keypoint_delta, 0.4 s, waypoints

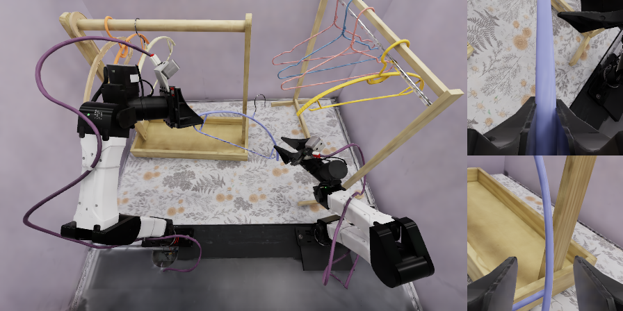R 158 597 411, -74 -27 62, 67 -19 72, 40. L -109 422 378, 83 36 42, 55 -48 -68, 12. Camera 850, -2 86 52, 100 2 0

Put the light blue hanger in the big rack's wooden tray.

R500500500503499503497501497 L501503503492507509505496493
